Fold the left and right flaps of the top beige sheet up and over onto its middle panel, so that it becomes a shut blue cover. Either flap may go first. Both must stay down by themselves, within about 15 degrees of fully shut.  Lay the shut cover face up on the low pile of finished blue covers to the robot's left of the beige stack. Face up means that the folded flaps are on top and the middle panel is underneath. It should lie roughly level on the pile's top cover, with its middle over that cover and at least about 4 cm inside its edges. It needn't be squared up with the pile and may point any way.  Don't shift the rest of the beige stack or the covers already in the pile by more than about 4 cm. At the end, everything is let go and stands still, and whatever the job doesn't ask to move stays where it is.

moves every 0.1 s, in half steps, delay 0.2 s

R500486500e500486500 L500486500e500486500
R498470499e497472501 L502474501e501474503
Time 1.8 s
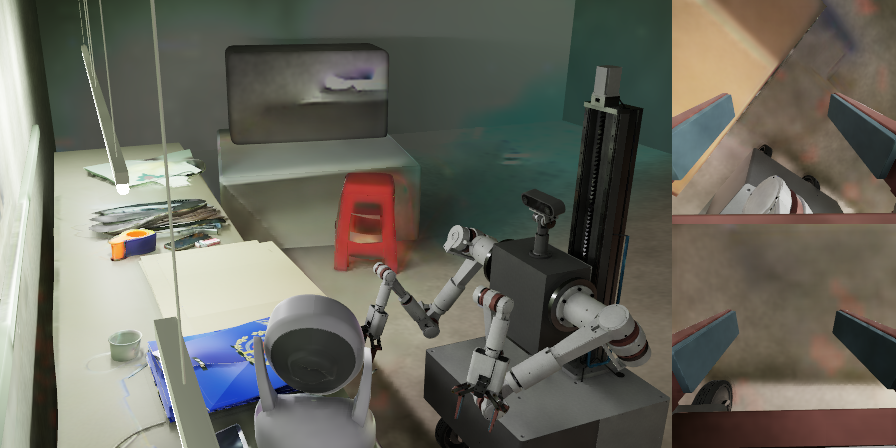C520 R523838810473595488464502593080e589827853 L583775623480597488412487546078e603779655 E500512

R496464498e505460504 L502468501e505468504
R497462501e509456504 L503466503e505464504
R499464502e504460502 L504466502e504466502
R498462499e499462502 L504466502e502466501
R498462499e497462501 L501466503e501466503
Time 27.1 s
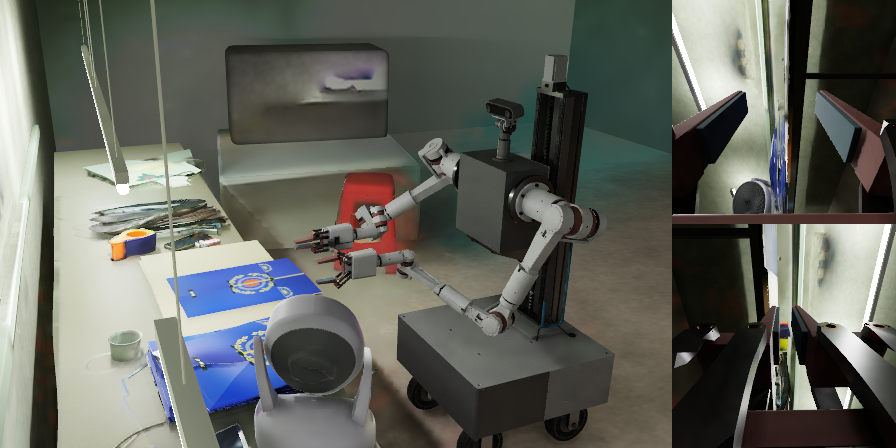C520 R465722801409501458499400501011e538754917 L481726752409500459500600500060e620763739 E500512

L456496480
Re512508498 L468496483e467474476
Re512508498 L484498491e477482478
L494494498
hold
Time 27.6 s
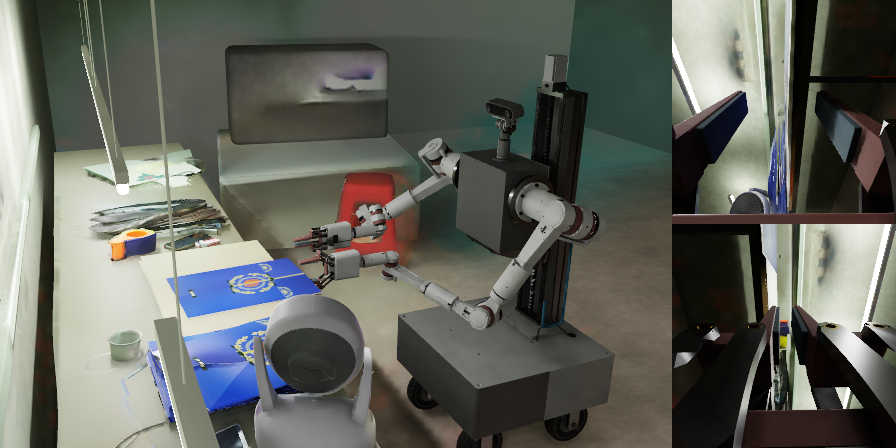C520 R464722803409500458499400501011e538754919 L469726750409500459499600500060e610756736 E500512

hold
hold
L500500500500500500460
L500502500500500500460
L500504500500500500460
L500504500500500500468
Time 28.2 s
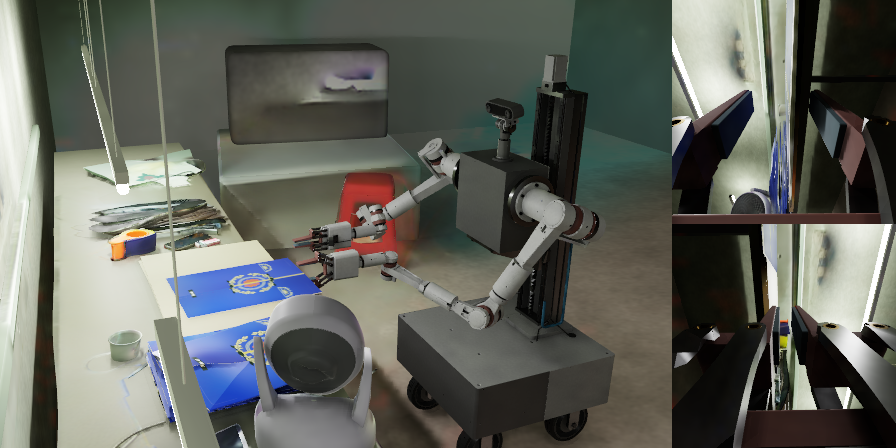C520 R464722804409501458499400501011e539754919 L469725749409499459499600500051e609755735 E500512

L500504500500500500483e493494491
L500506500e494494489
hold
L500502500
hold
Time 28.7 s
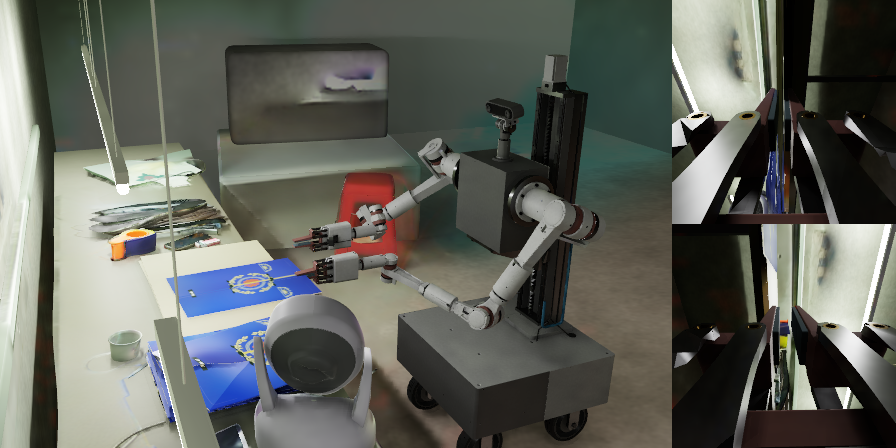C520 R464722804409501458499400501011e539754919 L468728749409500459500600500005e609755733 E500512

hold
L500486500
L500472500499500502496
L502460496498498504496
L502452494498500506496
L506452485e489490478
L511456474498500504496
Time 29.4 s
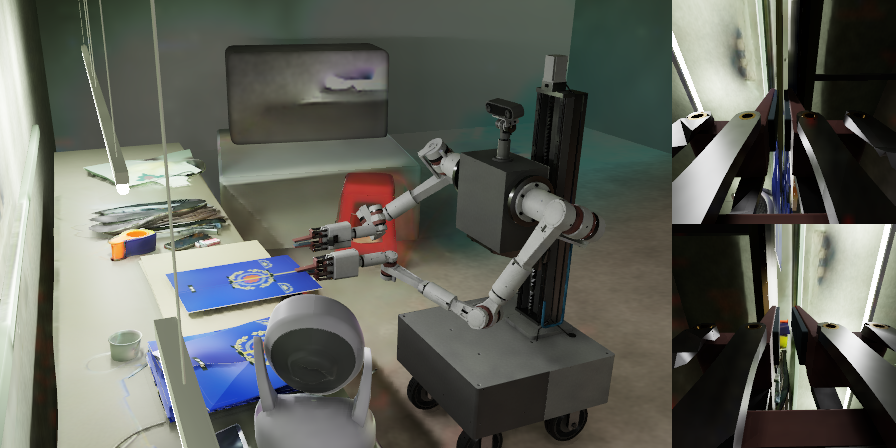C520 R464722804409501458499400501011e539754919 L469723749409498458499600499005e608754732 E500512

L511466474
L509474478
L503486488
L500494496
hold
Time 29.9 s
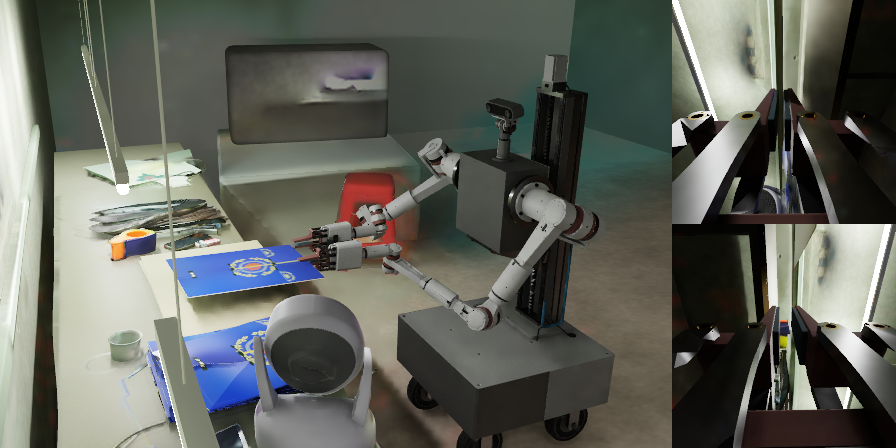C520 R464722804409501458499400501011e539754919 L471714744409496458496600498005e607753728 E500512

hold
L504494484499498502496
L508486471
L511480457
L512476449500496500496
L516478435
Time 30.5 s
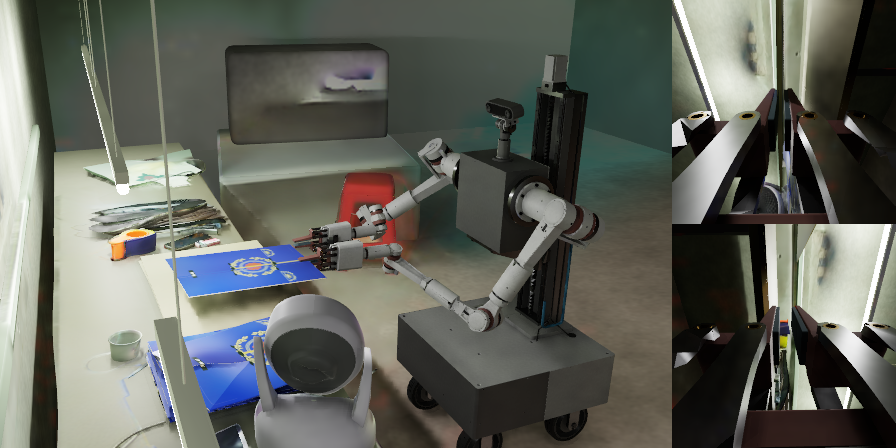C520 R464722804409501458499400501011e539754919 L472712740410495458495600498005e608754726 E500512

L517478427499496502496
L520482413
L523486408497496501496
L524488398497494501496
L526492394
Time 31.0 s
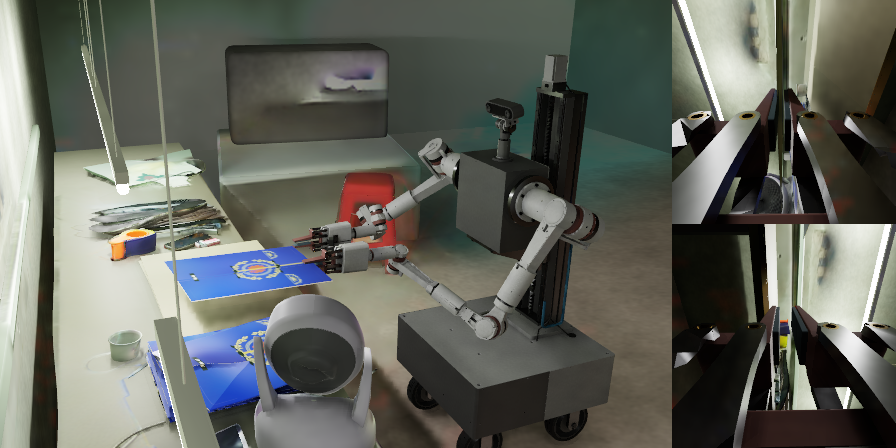C520 R464722804409501458499400501011e539754919 L475707724411494455495600498005e611754716 E500512

L528494388500496500496
L529496387500494500496e538490418
L529496387497494501496e540486417
L527498386
L529500387500496500496
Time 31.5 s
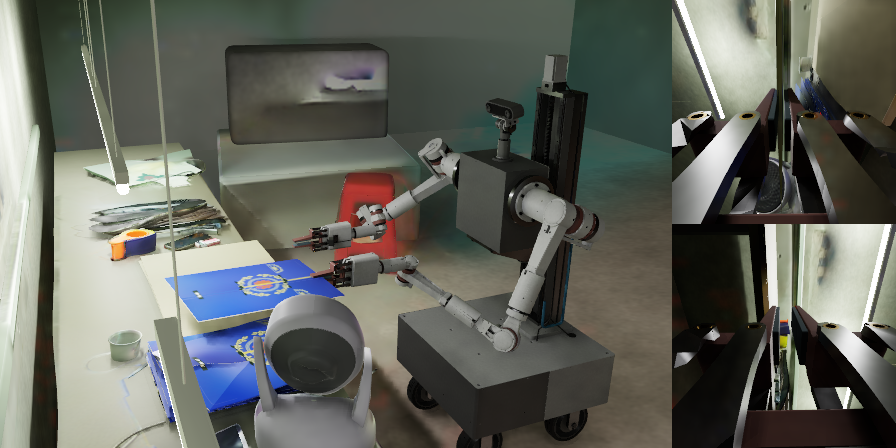C520 R464722804409501458499400501011e539754919 L482705696413494452495600497005e619754698 E500512

L528502388500494500496
L525502396
L525506402497496501496
L524508410
L521512418500496500496e540482456
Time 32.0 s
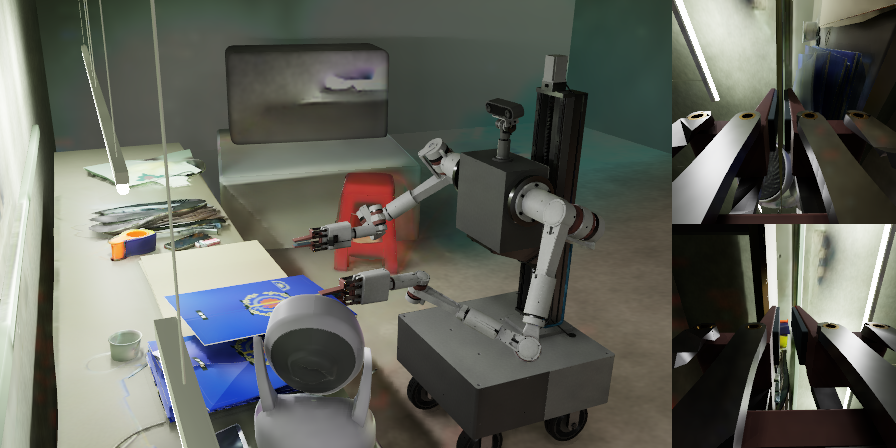C520 R464722804409501458499400501011e539754919 L489705665414492449494600495005e632751680 E500512

L519520432
L516530446498496499496
L509536467
L504538484
L502526494
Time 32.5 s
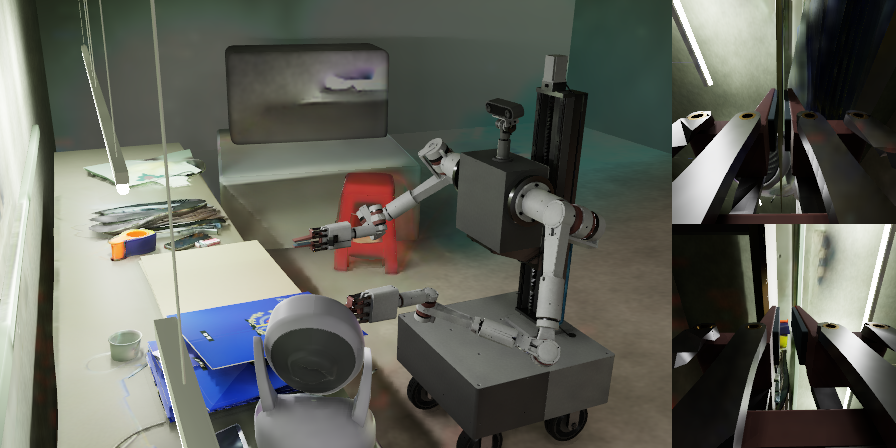C520 R464722804409501458499400501011e539754919 L494710648416491447493600495005e641749672 E500512

L501514498
L500506500
L500506500
hold
hold
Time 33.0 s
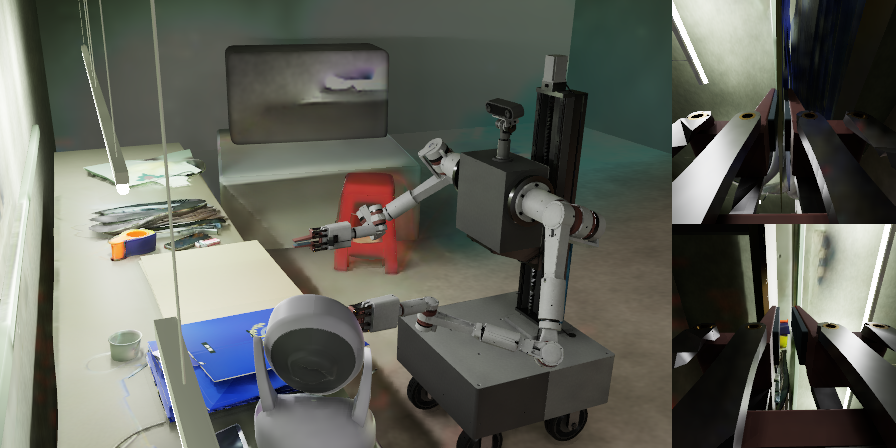C520 R464722804409501458499400501011e539754919 L495715647416491446493600494005e644751672 E500512

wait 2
L500498500500500500530
L501498498500500500530
L500498500500500500524
L500498500500500500506
hold
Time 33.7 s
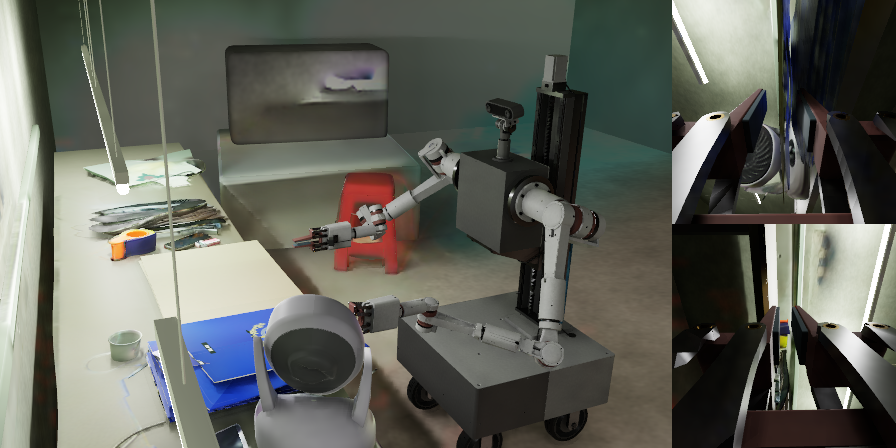C520 R464722804409501458499400501011e539754919 L495715646416491446493600494027e644751672 E500512

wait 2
L510500506
L523502514
L534506523
L543506528
L547506532
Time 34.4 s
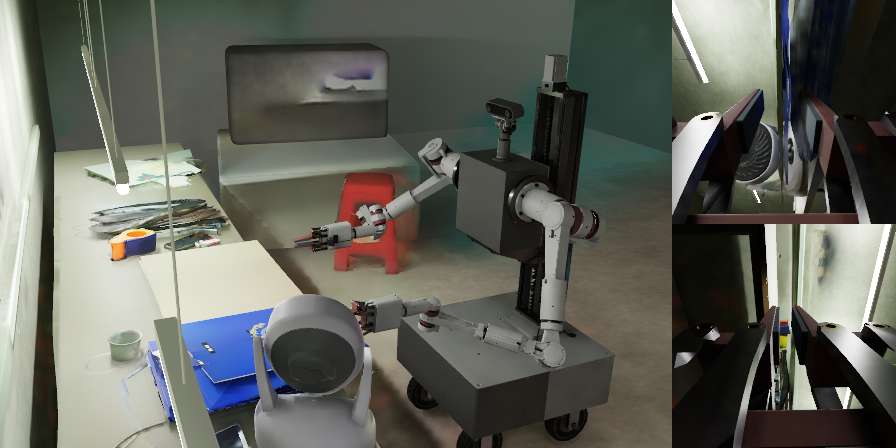C520 R464722804409501458499400501011e539754919 L497716648416491446493600495033e646752673 E500512

L548506530
L538506524
L527504518
L515502511
L505500504e506494491
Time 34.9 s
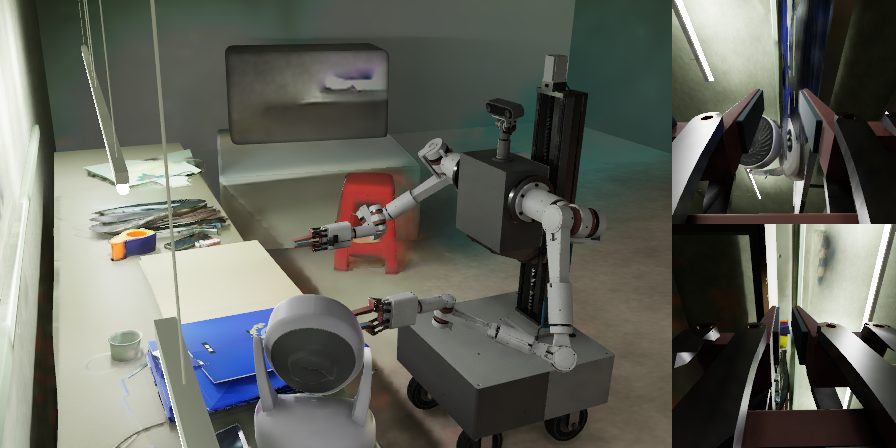C520 R464722804409501458499400501011e539754919 L508717655416491446493600495033e654755674 E500512

Le502492490
hold
hold
hold
hold
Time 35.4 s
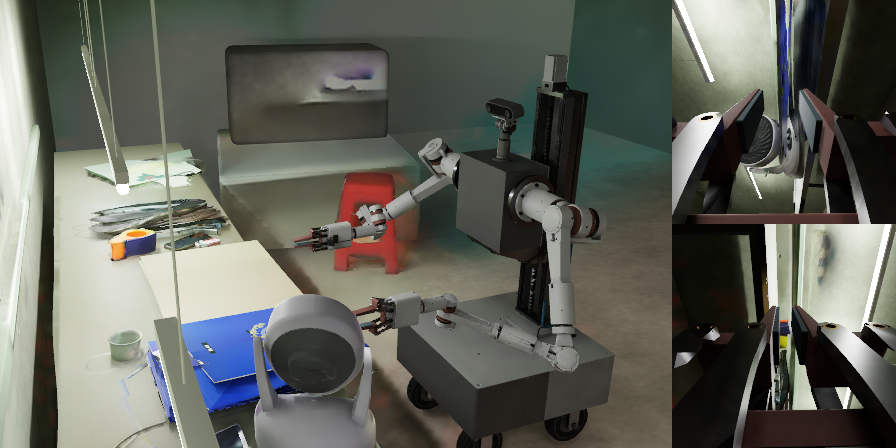C520 R464722804409501458499400501011e539754919 L510718656416492446494600494033e656755674 E500512

hold
hold
hold
hold
hold
